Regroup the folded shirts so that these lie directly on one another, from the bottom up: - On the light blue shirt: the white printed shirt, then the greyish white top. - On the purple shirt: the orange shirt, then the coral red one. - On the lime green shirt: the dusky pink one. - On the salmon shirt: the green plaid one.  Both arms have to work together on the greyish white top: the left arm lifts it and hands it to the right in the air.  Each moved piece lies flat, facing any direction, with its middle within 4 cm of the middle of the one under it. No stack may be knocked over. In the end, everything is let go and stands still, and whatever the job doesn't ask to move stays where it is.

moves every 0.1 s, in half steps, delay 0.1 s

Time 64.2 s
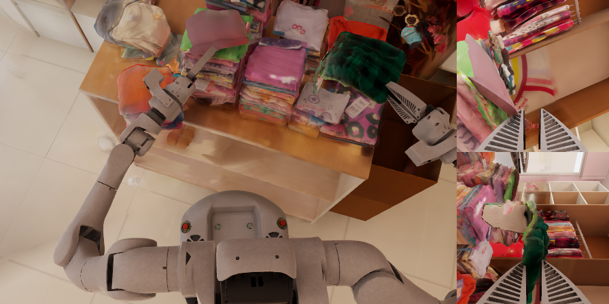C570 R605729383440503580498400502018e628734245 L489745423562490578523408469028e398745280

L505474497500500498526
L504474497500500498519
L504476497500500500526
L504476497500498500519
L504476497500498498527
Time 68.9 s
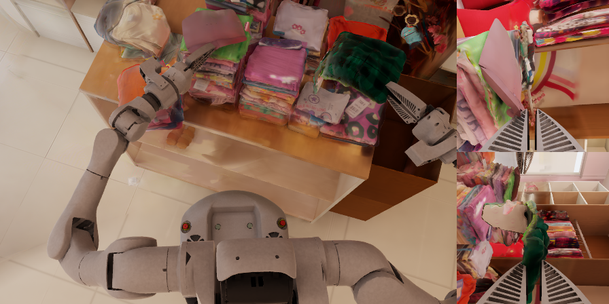C570 R605729383440503580498400502018e628734245 L488746426562515577517402506009e396740284

L502514498482502502491
L502514498482502502491
L499516496482500502491
L499518496488500502491
L501520496492500502491
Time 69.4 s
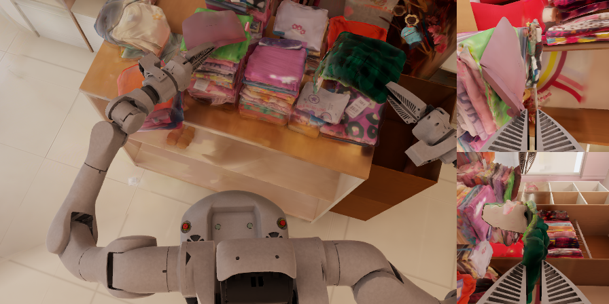C570 R605729383440503580498400502018e628734245 L488745426562523575515403517009e395738287

L501520496
L501520496
L501520494
L501520494
L501520494
L501520496
L501520496
L501520494
L501520494
L501520496
L501520496
L501512494503502504491
L501506494509502504491
L501498496515500505504
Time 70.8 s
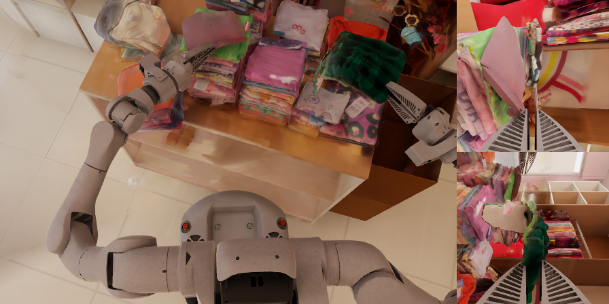C570 R605729383440503580498400502018e628734245 L488745425562522575516402514009e395739286

L500492498519500504500
L502490498519500502514
L504492499519500502500
L504492501519500502505
L504494499519502502500
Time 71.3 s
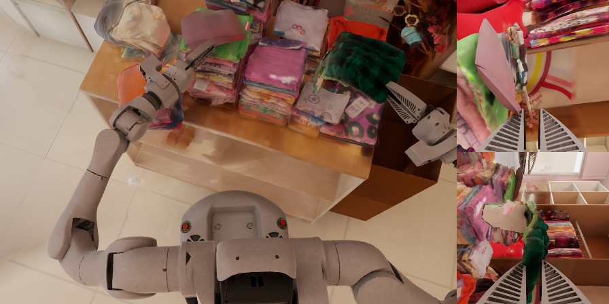C570 R605729383440503580498400502018e628734245 L489742426562511578519402498019e396741283

L504494499519502502504
L504494499517500503505
L504498499508500500500
hold
hold
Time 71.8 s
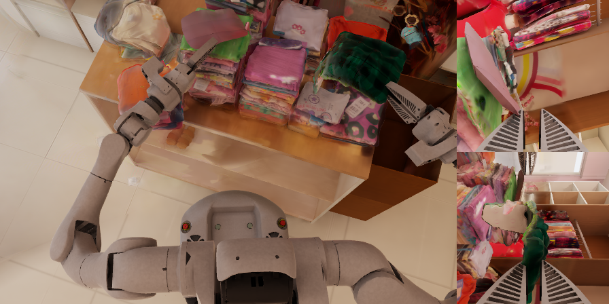C570 R605729383440503580498400502018e628735245 L490740426562502578521403486021e397742282

hold
hold
R487506507 L500500502493500497500
R476512511 L503500504489500494500
R453520522 L505492505486500491500
R437524533 L505488505484500489500
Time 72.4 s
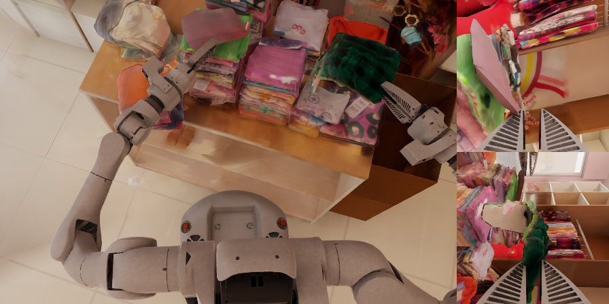C570 R600733385440504580498400503018e627736245 L490742426562505578517402493021e397742283

R417530541 L503486505482500489500
R408532547 L503486505482500489500
R404532550 L506486507484500489500
R404530552 L506488507484500489500
R413534546 L505490505484500491500
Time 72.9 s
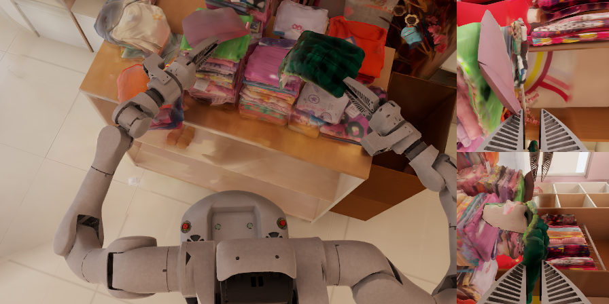C570 R579744395440504580498400504018e623742247 L491741427563512577509401508021e398742286

R425536542502500500490 L503490505486498493500
R446544533 L503490504493500495500
R460546526502500498490 L502492500
R476556521499502496490 L502496498
R485562517
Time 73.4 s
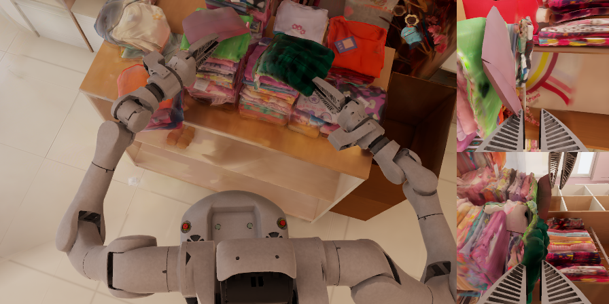C570 R563758403439506579497400505018e620748252 L491740428563515576505401516021e399742288

R493558514497502496490
R496550511495502495490
R498538509490500492490
R501532504488500490490
R503510504490500490532
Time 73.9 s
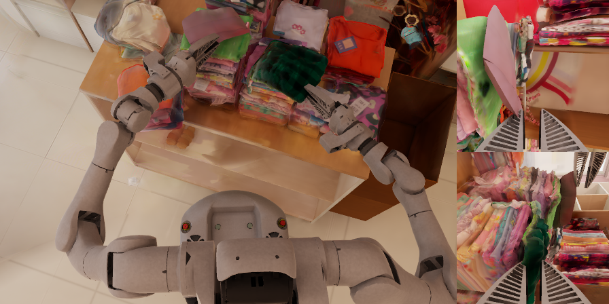C570 R561772405440513579492401511018e619750254 L492740428563516576505401516021e399742288

R502496500490500492532
R514498481493500493526
R525502462493500495500
R530500445491500496500
R532494438489498494500
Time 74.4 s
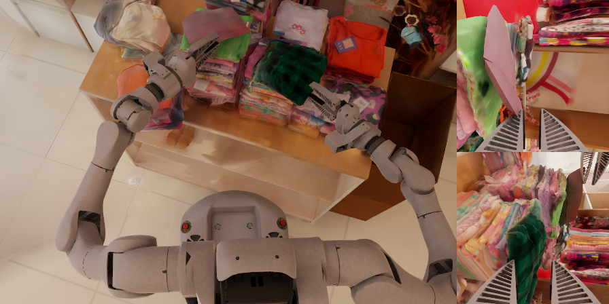C570 R566769401442521579487402517048e622745252 L492739428563515576505401516021e399742288

R521466451484498491500
R509440465481498487500
R496424478481498487495
R487422486479500488495
R457438509478500490500
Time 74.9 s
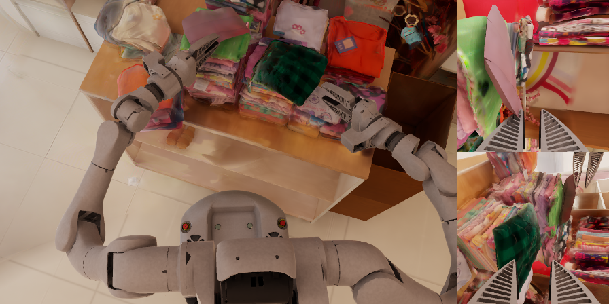C570 R570753393444536575479407530044e628735249 L492739428563515576505401516021e399742288

R430456528478502494500
R413464544483502495500
R404476550483502497500
R419482545487502497500
R439480539493500495500
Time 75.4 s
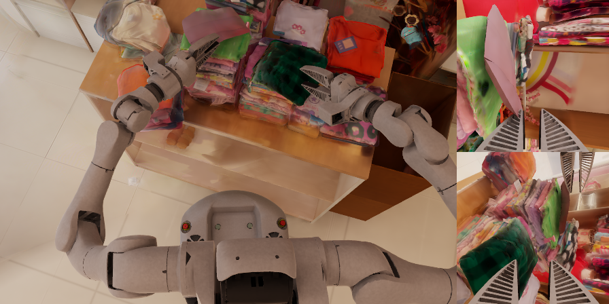C570 R550744403447552567478415548042e636720270 L492739428563515576505401516021e399742288

R456488525495500497500
R472492522496502499500
R476478521
R477454527504500499500
R477454527
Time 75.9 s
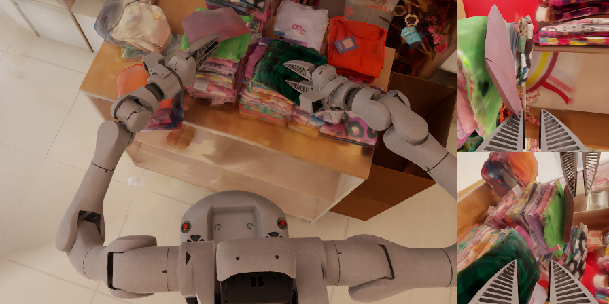C570 R542748405448557564478419555042e636714283 L492739428563515576505401516021e399742288

R479448529506500499500e491512547
R477452527504502499500e482540553
R471454526502502502500
R457458529499500504500
R451466532496502503500e445562582
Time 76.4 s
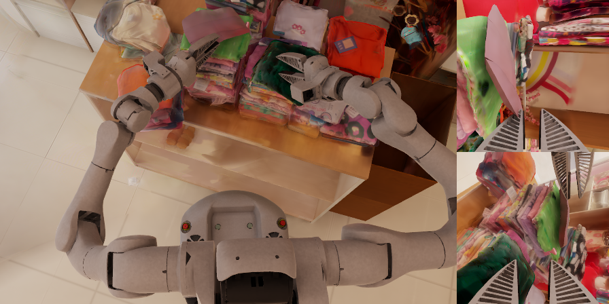C570 R536744410449559562478421557042e632720295 L492739428563515576505401516021e399742288

R433458544495504503495e426552609
R414462548489502506495
R409450555491502506500
R409452555491504504500
R429460541492502502500
